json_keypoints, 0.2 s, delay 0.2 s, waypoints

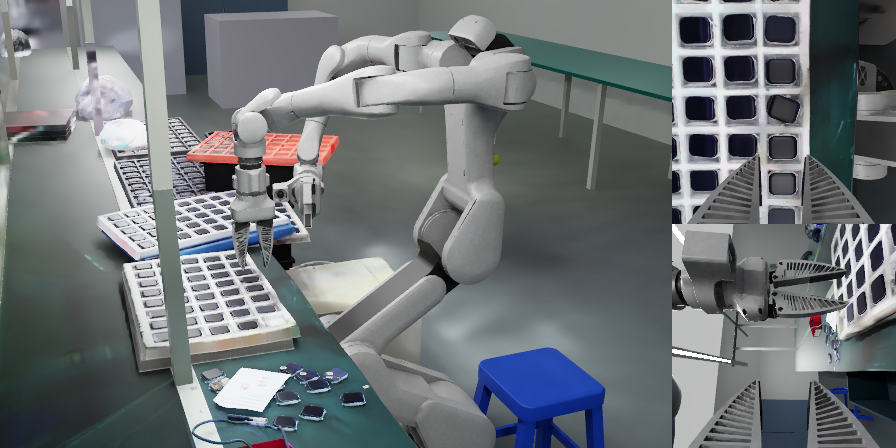R 386 -90 208, 30 95 0, 0 0 -100, 53. L 542 -28 124, 0 0 -100, -100 1 0, 47. Camera 950 1690 861, -32 -88 -34, -94 34 0
{"right": {"points": [349.7, -204.2, 208.2, 386.4, -89.9, 244.3, 386.1, -89.9, 171.7]}, "left": {"points": [542.3, -28.2, 243.5, 509.1, -27.7, 123.5, 575.7, -28.6, 123.6]}}

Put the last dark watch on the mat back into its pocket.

{"done": true}
